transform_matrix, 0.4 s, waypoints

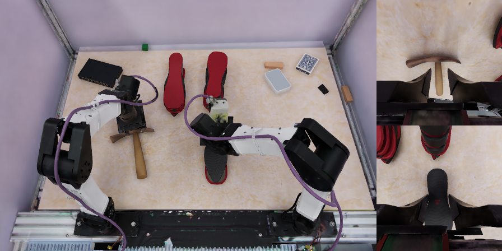R 299 -47 48, 71 -2 -70, -2 -100 1, 58. L 320 243 53, 29 5 -96, 21 -98 1, 46. Camera -165 15 956, 49 3 -87, 1 -100 -3
right matrix: 0.703 -0.022 0.711 0.299 -0.007 -1.000 -0.024 -0.047 0.711 0.012 -0.703 0.048; gripper: 0.058
left matrix: 0.935 0.208 0.287 0.320 0.201 -0.978 0.052 0.243 0.292 0.010 -0.956 0.053; gripper: 0.046

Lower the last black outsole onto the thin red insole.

right matrix: 0.700 -0.017 0.714 0.297 -0.016 -1.000 -0.008 -0.049 0.714 -0.006 -0.700 0.034; gripper: 0.030
left matrix: 0.939 0.225 0.259 0.312 0.216 -0.974 0.062 0.245 0.266 -0.002 -0.964 0.023; gripper: 0.045
